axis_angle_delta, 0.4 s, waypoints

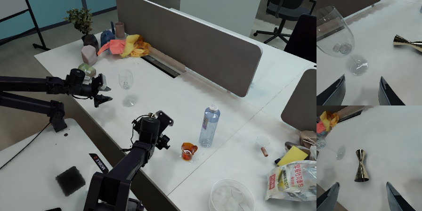R 274 -95 135, 62 58 -53, 33 -81 -49, 71. L 256 216 134, 84 -28 -46, -43 -86 -26, 51. Camera -101 -564 838, 47 55 -69, 76 -65 0

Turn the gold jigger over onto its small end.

right position: 0.3 -10.8 -3.8; rotation: -0.85 -0.36 -0.39 23.1; gripper: 7.6
left position: 1.8 -6.9 -0.7; rotation: 0.79 0.23 -0.57 43.4; gripper: 5.0
